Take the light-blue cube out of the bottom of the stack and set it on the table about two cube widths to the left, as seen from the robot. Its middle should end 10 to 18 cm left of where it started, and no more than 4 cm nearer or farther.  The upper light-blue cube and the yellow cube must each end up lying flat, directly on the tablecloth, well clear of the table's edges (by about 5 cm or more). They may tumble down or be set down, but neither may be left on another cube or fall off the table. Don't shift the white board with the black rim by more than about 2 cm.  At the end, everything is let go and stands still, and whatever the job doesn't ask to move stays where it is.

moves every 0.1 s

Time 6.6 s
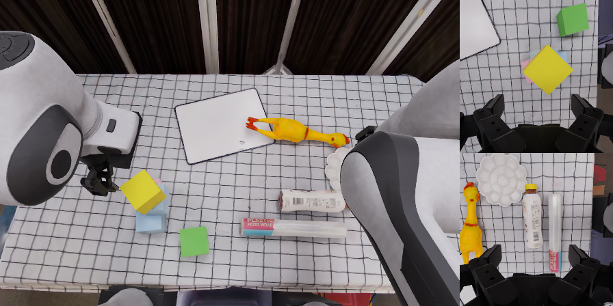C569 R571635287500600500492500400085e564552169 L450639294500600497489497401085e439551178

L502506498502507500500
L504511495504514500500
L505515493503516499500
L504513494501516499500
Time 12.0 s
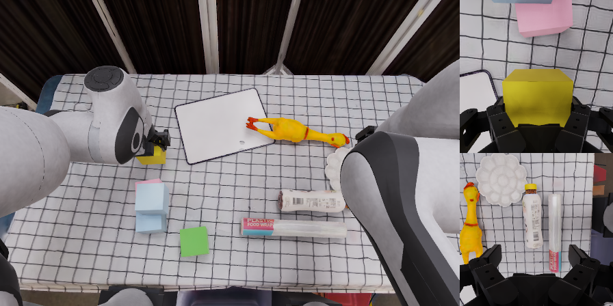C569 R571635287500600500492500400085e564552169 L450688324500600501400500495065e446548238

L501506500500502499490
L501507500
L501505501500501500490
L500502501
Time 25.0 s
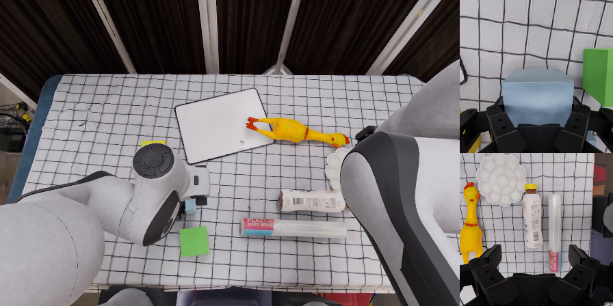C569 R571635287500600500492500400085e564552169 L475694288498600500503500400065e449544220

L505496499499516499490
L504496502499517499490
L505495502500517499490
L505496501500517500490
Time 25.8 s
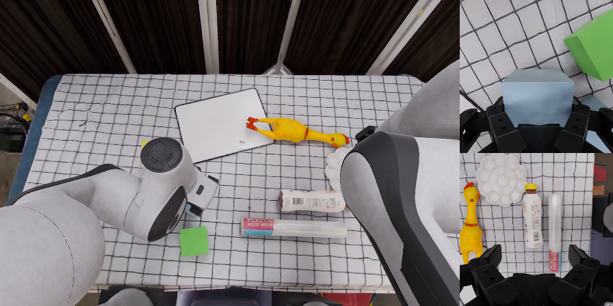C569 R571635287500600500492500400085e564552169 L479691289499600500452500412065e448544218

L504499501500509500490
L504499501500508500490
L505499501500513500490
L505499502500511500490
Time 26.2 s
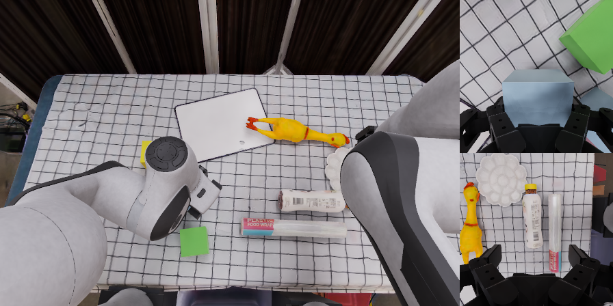C569 R571635287500600500492500400085e564552169 L481690290499600501440500420065e448544218

L502500501499504500490
hold
hold
hold
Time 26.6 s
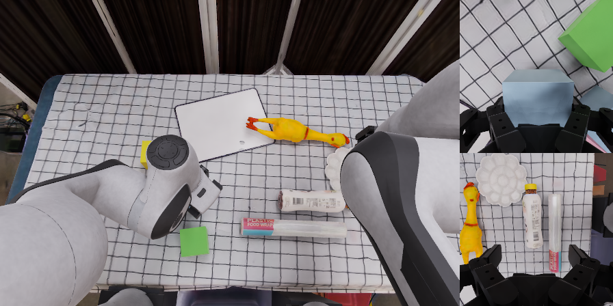C569 R571635287500600500492500400085e564552169 L482690290499600500437500422065e448544219

hold
L500503500
L500506500
L500508501
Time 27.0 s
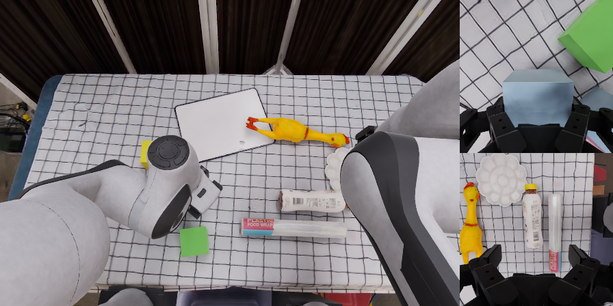C569 R571635287500600500492500400085e564552169 L482692290499600500437499422065e448544220

L500508501
L500507501
L500507501
L500508501
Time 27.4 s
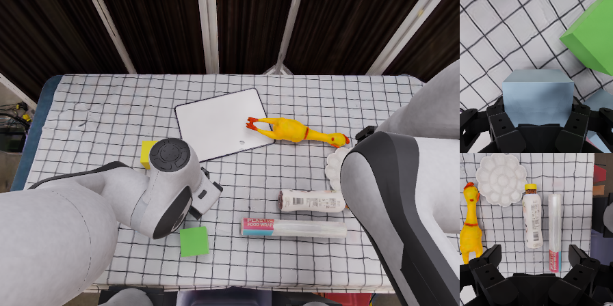C569 R571635287500600500492500400085e564552169 L482695290499600500437499422065e450545224

L500508501
L500507501
L500507501
L499507501
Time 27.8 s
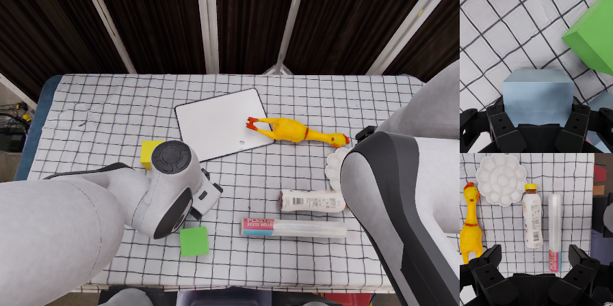C569 R571635287500600500492500400085e564552169 L482698290499600500437499422065e451546228

L499508501
L500508501
L501505500
L500503500501500500520
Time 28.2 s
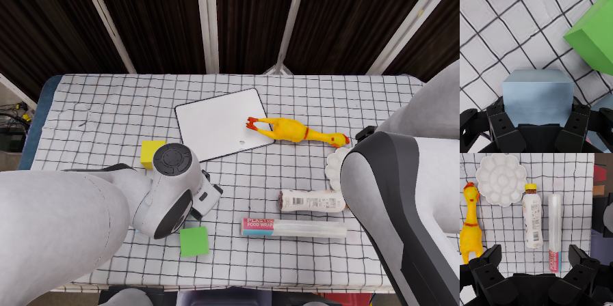C569 R571635287500600500492500400085e564552169 L482700290499600500437499422065e452546231

L500501500501500500520
L499501500500500500520
L499501500500500500513
hold
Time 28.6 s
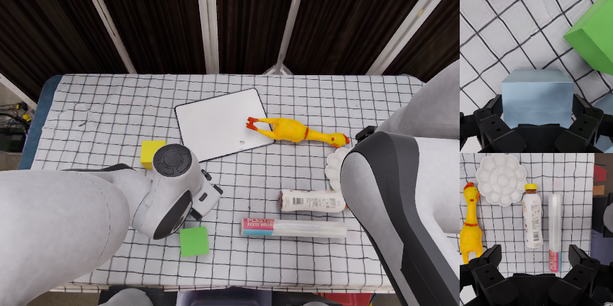C569 R571635287500600500492500400085e564552169 L482701290499600500437499422085e451546231

hold
hold
L500489500
L501477500
L499462498499504498500
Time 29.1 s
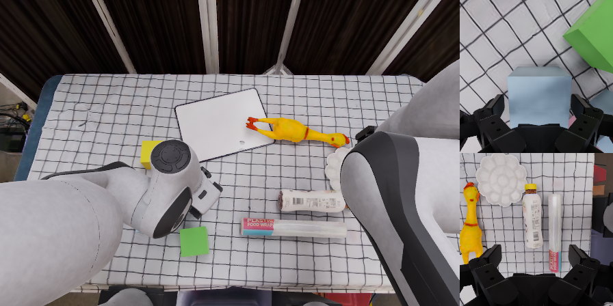C569 R571635287500600500492500400085e564552169 L482695291499600500436500423085e449545225

L498458495497509497500
L490467491495512496500
L485476490495515496500
L479489487495516495500
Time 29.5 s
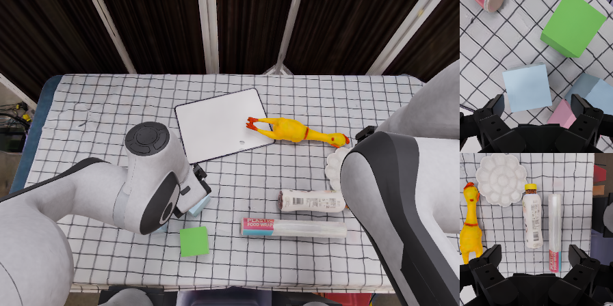C569 R571635287500600500492500400085e564552169 L477682288504600494422499437085e442544209

L477496485495516495500
L475502484494516496500
L476502486494516497500
L476503486494516497500
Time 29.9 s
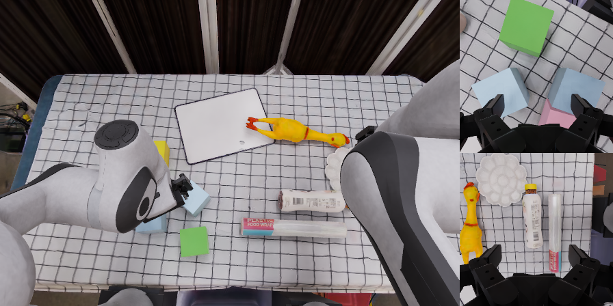C569 R571635287500600500492500400085e564552169 L467683282507599485409499458085e438544206

L475503486494516497500
L485502491497509498500
L487502493498507499500
L488504491497509499500
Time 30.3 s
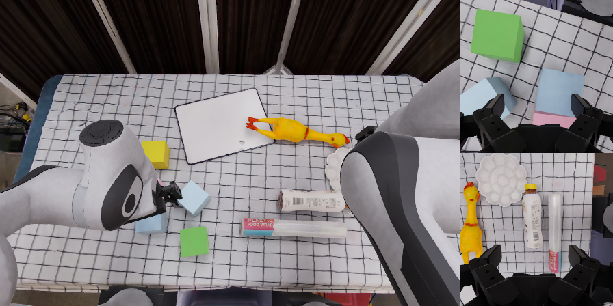C569 R571635287500600500492500400085e564552169 L461684279507598479404500471085e437544205

L484505490496509499500
L488503495498506500500
L493504496498505500500
L495505496498504500500
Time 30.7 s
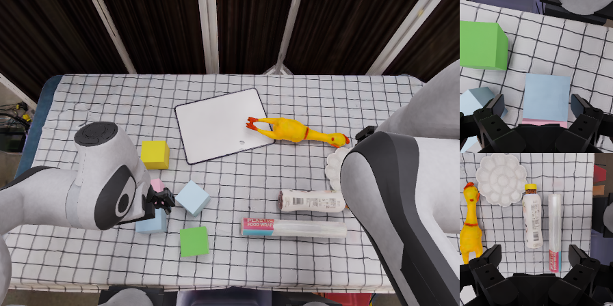C569 R571635287500600500492500400085e564552169 L456686275505597474402500482085e437544207

L494506496498503500500
L494505498499504500500
L495504498499504500500
L495505498499503500500
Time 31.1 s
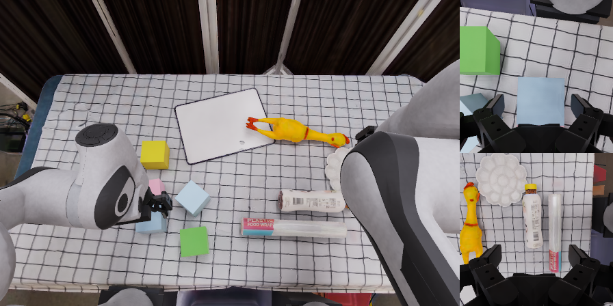C569 R571635287500600500492500400085e564552169 L454688274504596472401500486085e437544209

L496504498499503500500
L497502499
hold
hold
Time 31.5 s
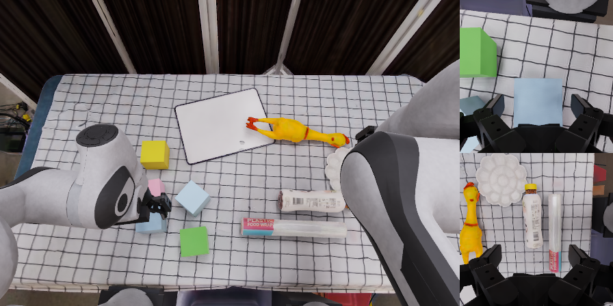C569 R571635287500600500492500400085e564552169 L453689274503596471401500489085e438544211

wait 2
L500509499
L501518499
L501525499
L503523500
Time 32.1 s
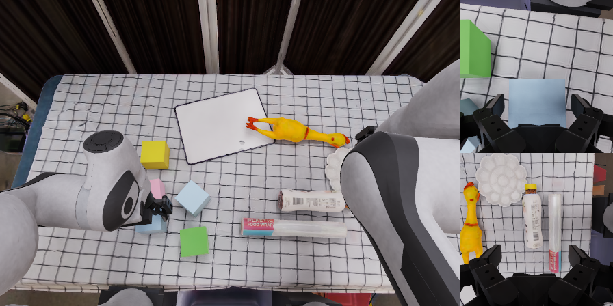C569 R571635287500600500492500400085e564552169 L453696273502596471401499489085e440544219

L502516501
L502512501
L501507501500500499460
L502504500500500499460
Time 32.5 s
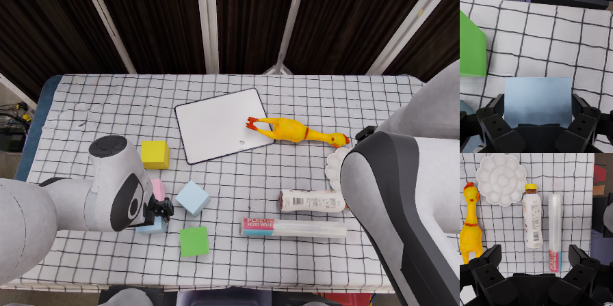C569 R571635287500600500492500400085e564552169 L453700273503596471401500489076e442545225

L501501500500499500460
L502501500500499500460
L499491496500500500460
L496482491500500500460
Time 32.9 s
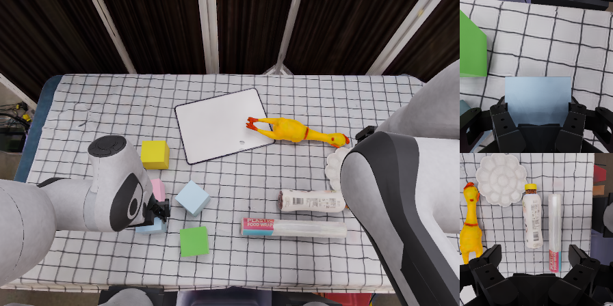C569 R571635287500600500492500400085e564552169 L453699273503596471401500489059e441544222

L483477487500500500460
L472480487500500500460
L475489490
L475493496
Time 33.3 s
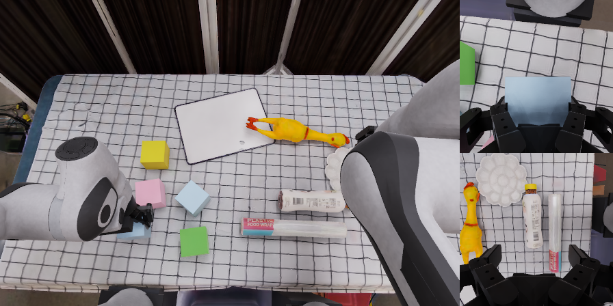C569 R571635287500600500492500400085e564552169 L443692269503596471401500489059e436544208

L471496499
L465497500
L468497503
L475498505
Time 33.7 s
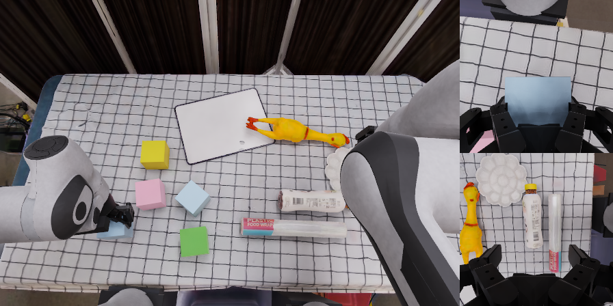C569 R571635287500600500492500400085e564552169 L430691269503596472401500489059e435544206

L478499506
L481500505
L487500504
L490500503
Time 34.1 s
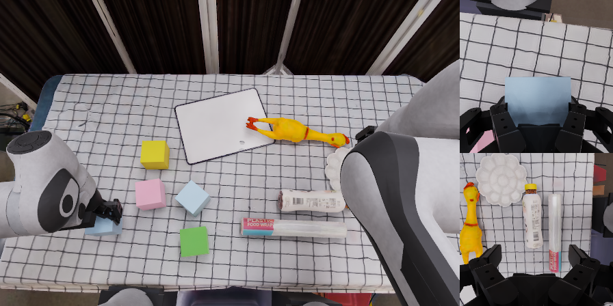C569 R571635287500600500492500400085e564552169 L423690271503596471401500489060e434544209

L491500503
L492500504
L493500504
L494500503
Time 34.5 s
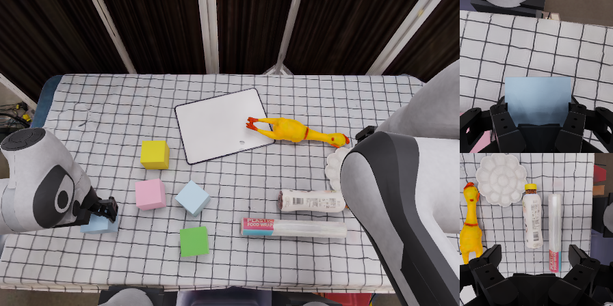C569 R571635287500600500492500400085e564552169 L420690273503596471401500489060e434544211

L493500503
L493500503
L496500502
hold
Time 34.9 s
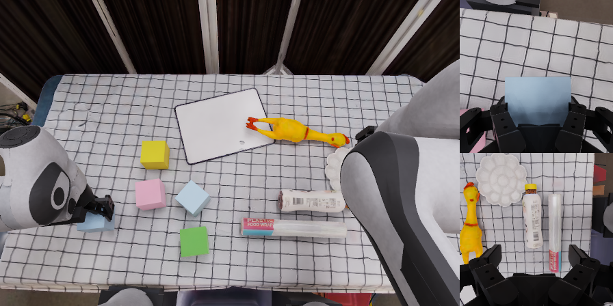C569 R571635287500600500492500400085e564552169 L418690274503596471401500489060e434544213

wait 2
L501503499
L501506499
L501508500
L500508501
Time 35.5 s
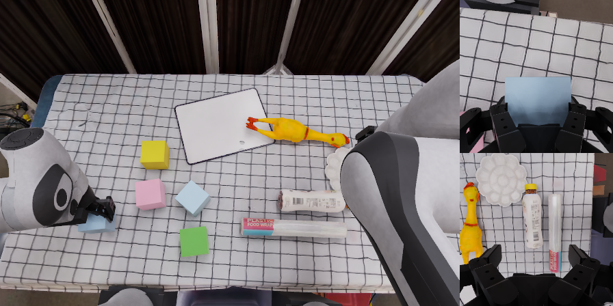C569 R571635287500600500492500400085e564552169 L418693273503596471401499489060e434544215

L501508501
L501508501
L501508501
L501508501
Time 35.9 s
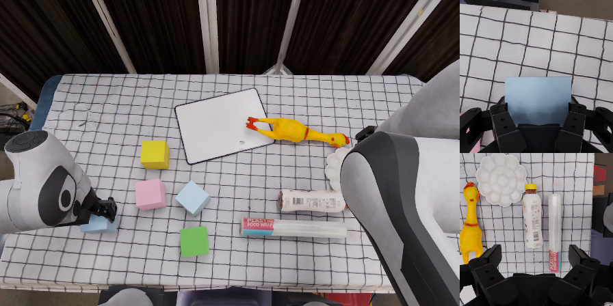C569 R571635287500600500492500400085e564552169 L418696273503596471401499489060e434544219

L501508501
L501508501
L501508501
L501508501
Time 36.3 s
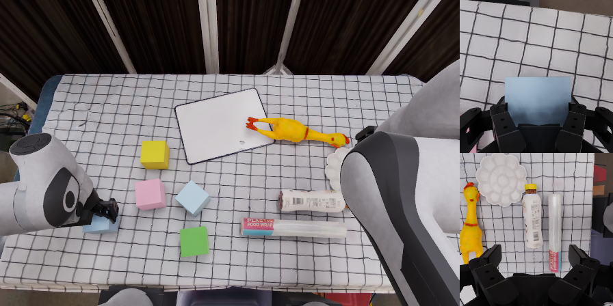C569 R571635287500600500492500400085e564552169 L418699273503596471401500489060e434545223

L501508501
L501505501
L501503501501499499525
L501501501501499499525
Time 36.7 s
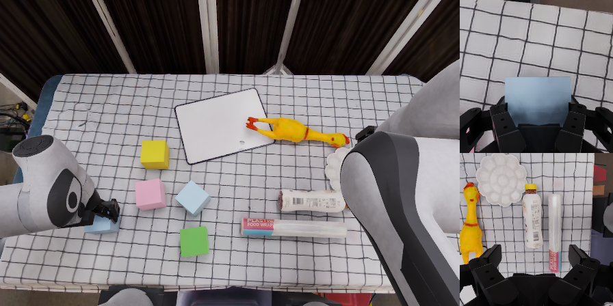C569 R571635287500600500492500400085e564552169 L418700273503596471401500489063e435545226

L501501501500500500525
L501501500500500500519
L501501500500500500510
hold
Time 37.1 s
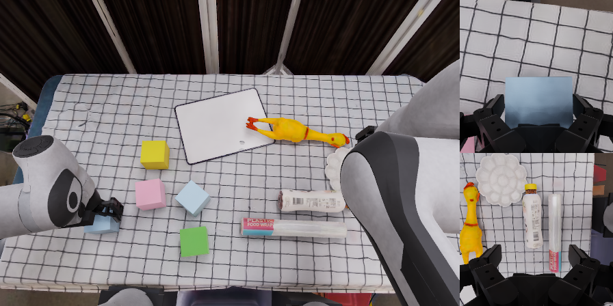C569 R571635287500600500492500400085e564552169 L418701273503596471401500489085e434545225

hold
hold
L500488500
L501476499
L501461499
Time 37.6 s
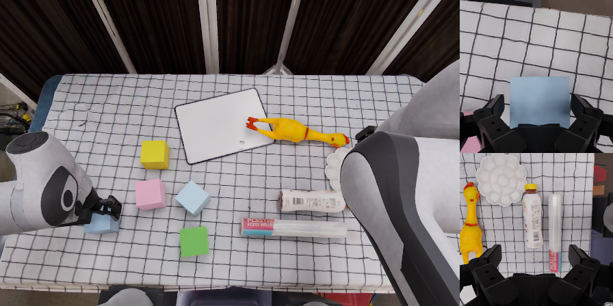C569 R571635287500600500492500400085e564552169 L419694274504596472401501489085e434545218

L500457498
L500455498
L499454499
L499471499
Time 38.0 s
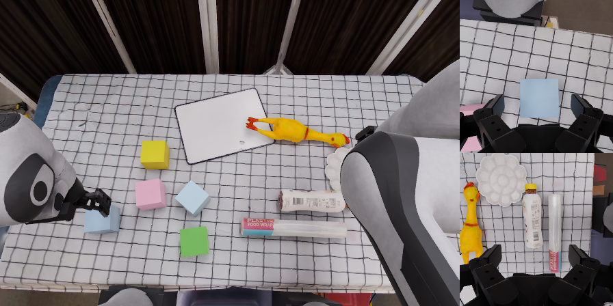C569 R571635287500600500492500400085e564552169 L419677274504596472401501489085e434545198

L499491498
L499505498
L499503500
hold
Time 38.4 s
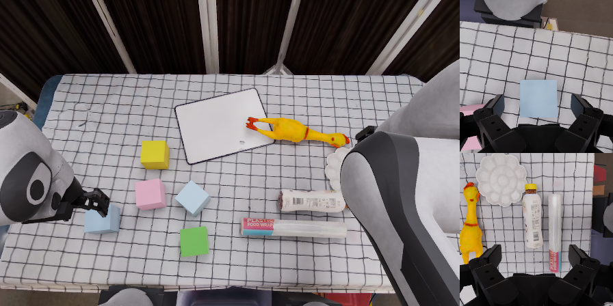C569 R571635287500600500492500400085e564552169 L419676273504596472401501489085e434546196

hold
hold
hold
hold
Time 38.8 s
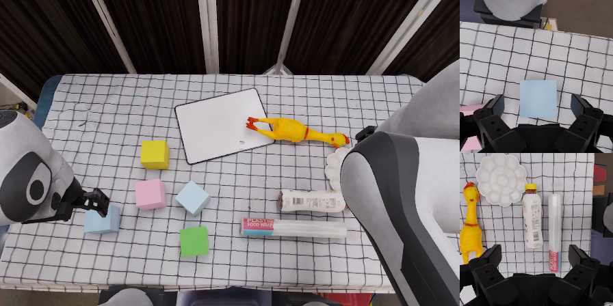C569 R571635287500600500492500400085e564552169 L419676273503596471401500489085e434546196

hold
hold
hold
hold
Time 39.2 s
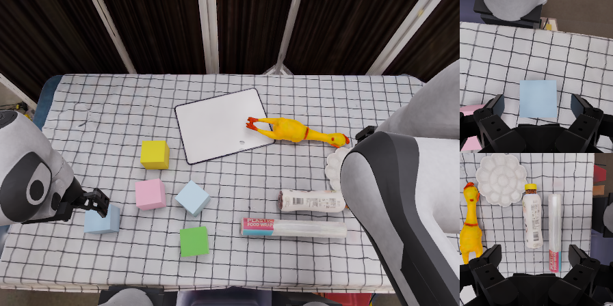C569 R571635287500600500492500400085e564552169 L419676273503596471401500489085e434546196

hold
hold
hold
hold
